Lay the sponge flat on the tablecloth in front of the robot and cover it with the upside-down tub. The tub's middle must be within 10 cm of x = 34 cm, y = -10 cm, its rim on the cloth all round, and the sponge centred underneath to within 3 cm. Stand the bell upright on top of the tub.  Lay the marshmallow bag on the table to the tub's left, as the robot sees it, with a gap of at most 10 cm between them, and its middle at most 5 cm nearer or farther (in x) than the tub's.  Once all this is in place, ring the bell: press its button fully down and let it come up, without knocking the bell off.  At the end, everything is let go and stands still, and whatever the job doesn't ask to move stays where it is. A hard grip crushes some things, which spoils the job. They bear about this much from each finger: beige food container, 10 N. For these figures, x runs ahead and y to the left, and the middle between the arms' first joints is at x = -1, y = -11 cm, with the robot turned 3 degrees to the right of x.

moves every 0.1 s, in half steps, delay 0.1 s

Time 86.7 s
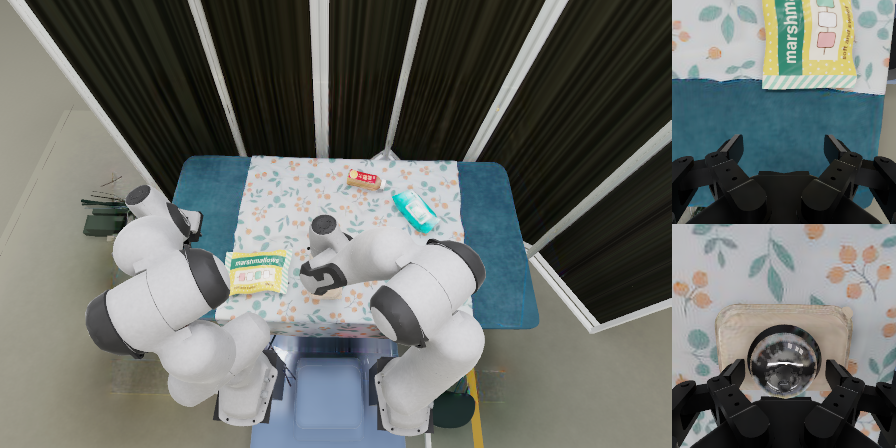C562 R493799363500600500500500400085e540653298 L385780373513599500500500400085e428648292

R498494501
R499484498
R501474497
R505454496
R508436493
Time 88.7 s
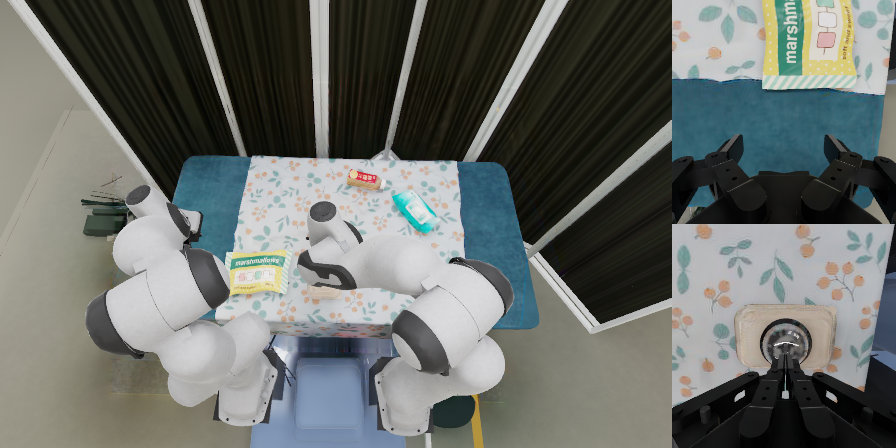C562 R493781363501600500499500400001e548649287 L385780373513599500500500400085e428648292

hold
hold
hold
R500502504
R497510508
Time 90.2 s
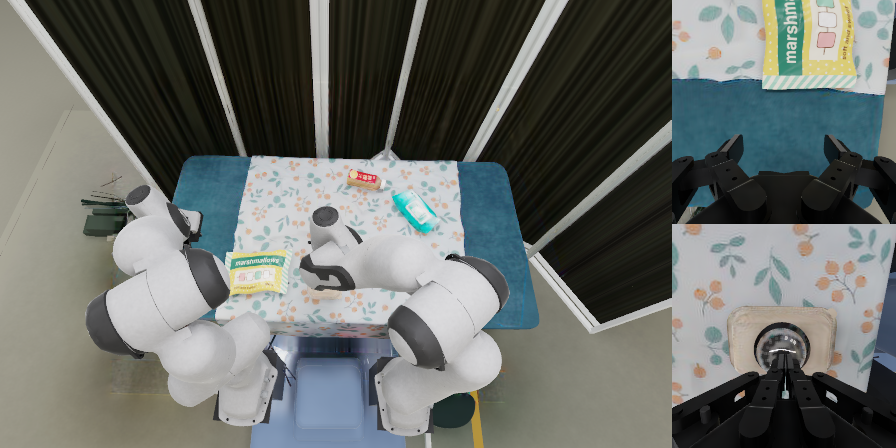C562 R494786362500600500500500400001e546649289 L385780373513599500500500400085e428648292

R496544506
R497548503
R497548503
R497546503
R497544503
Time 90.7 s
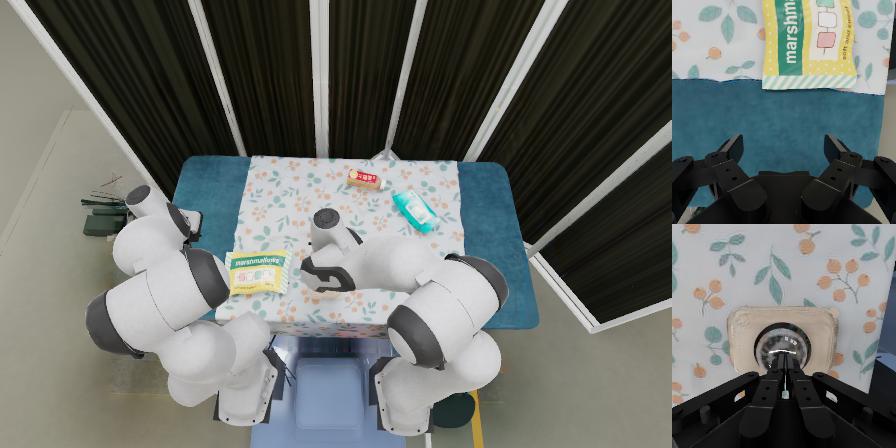C562 R494787362500600501500501400001e546649289 L385780373513599500500500400085e428648292

R497544503
R497544503
R497544503
R497544503
R497544503
R497544503
R497550503
R498556501
R498562501
R500568500
R500570500
R500570500
R500570500
R500570500
R500570500
R500570500
R500570500
R500570500
R500570500
R501554497
R501540497
R503512497
R502486495
R515448494497500499540
R527410491497500499540
R560396489497500499540
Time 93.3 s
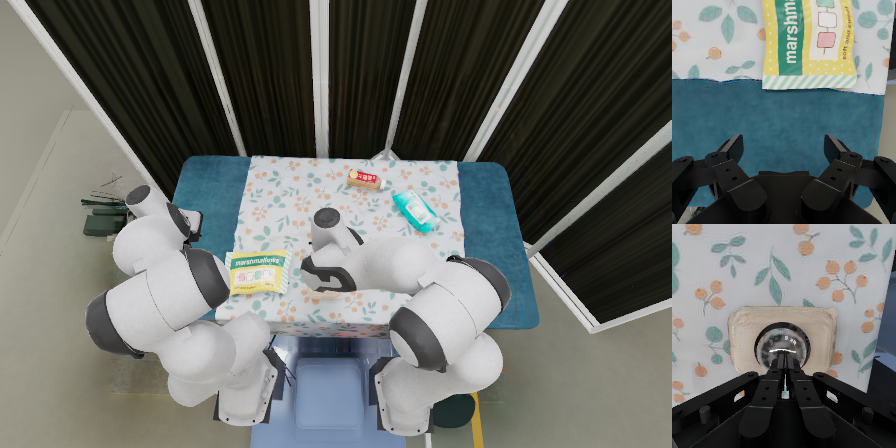C562 R495784361500600500500500400015e549649285 L385779373513599500500500400085e428648292

R587392491500500500540
R591416491503500501540
R580444489503502501540
R561468486502500499535
R543482489499500498524
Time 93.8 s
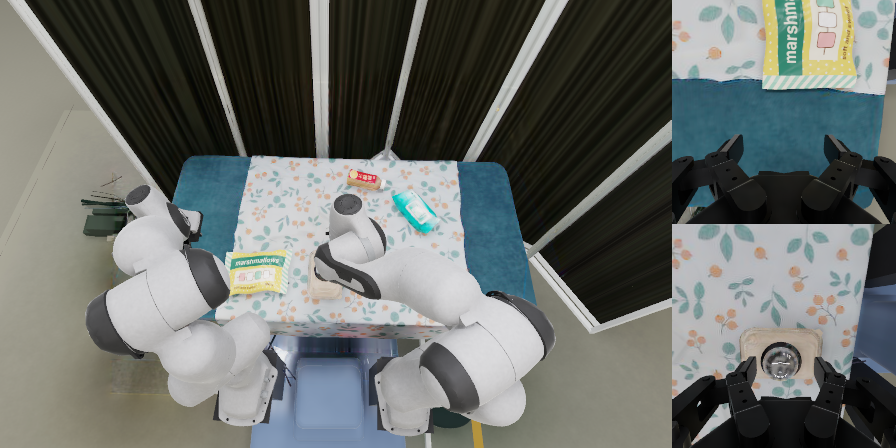C562 R509768360499600500500500400073e559647271 L385779373513599500500500400085e428648292

R532488494499500498512
R528490499
R526490500
R526488500
R526488500
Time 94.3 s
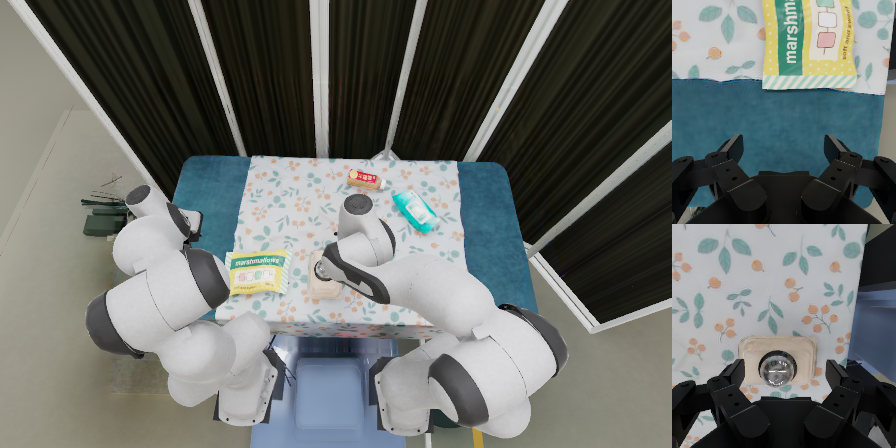C562 R513767359499600499499499400085e561648266 L385779373513599500500500400085e428648292

R526486500
R524488501
R520490501
R516494502
R512496502
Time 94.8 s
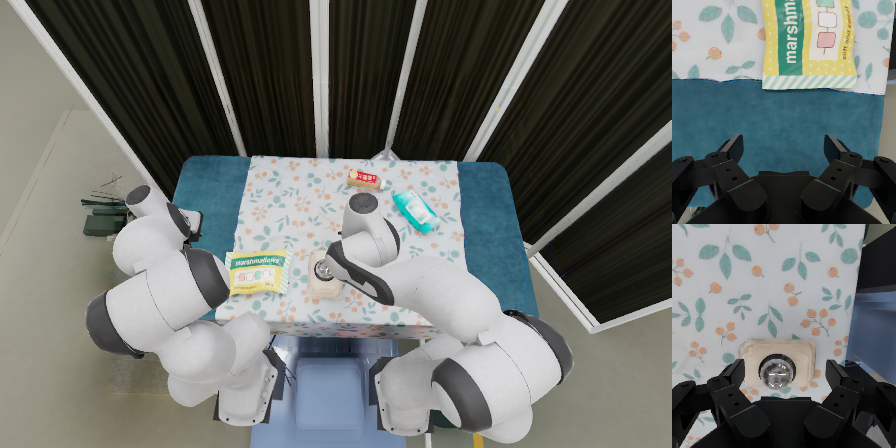C562 R515765359498600499499499400085e562648265 L385779373513599500500500400085e428648292

R512496502
R512496502
R510496503
R507496501
hold
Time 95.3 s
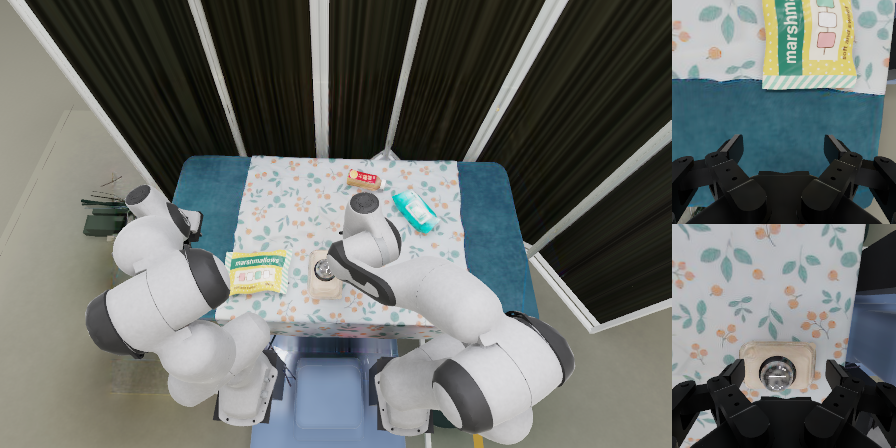C562 R516765359499600499500499400085e563648264 L385779373513599500500500400085e428648292

hold
hold
hold
hold
hold
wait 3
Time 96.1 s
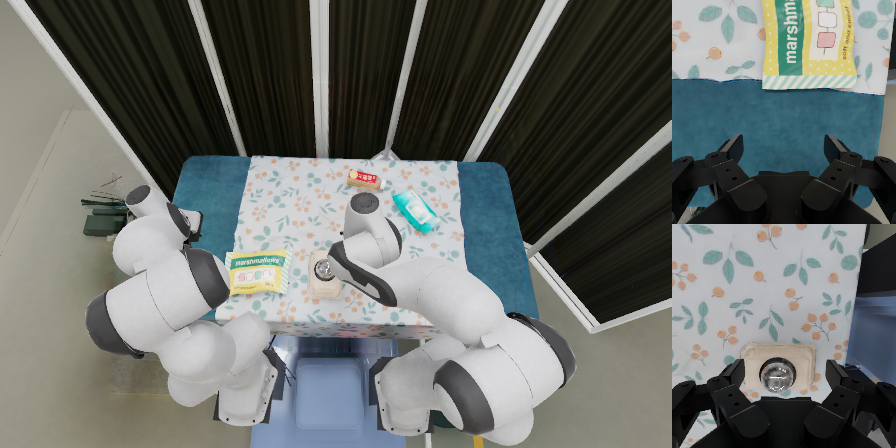C562 R516765359500600500500500400085e563648264 L385779373513599500500500400085e428648292

hold
hold
hold
hold
hold
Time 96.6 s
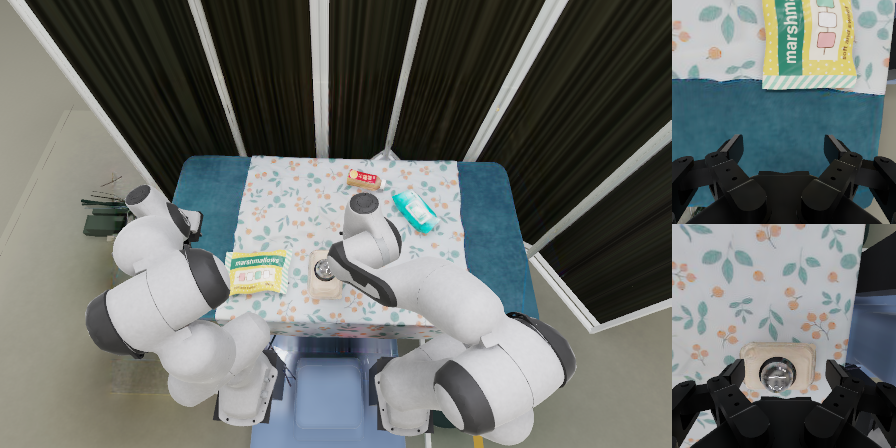C562 R516765359500600500500500400085e563648264 L385779373513599500500500400085e428648292

hold
hold
hold
hold
hold
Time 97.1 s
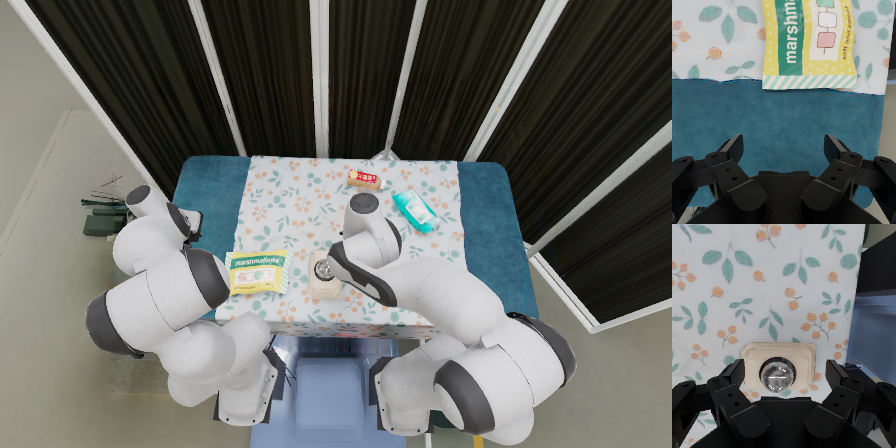C562 R516765359500600500500500400085e563648264 L385779373513599500500500400085e428648292

hold
hold
hold
hold
hold
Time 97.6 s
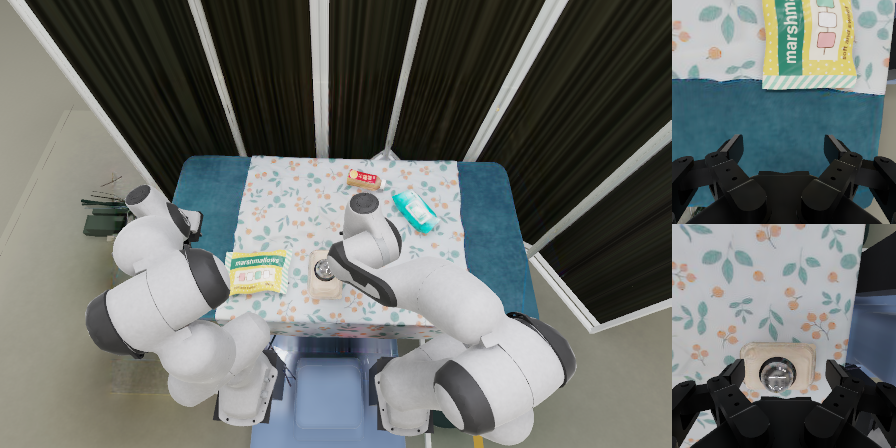C562 R516765359500600500500500400085e563648264 L385779373513599500500500400085e428648292

done
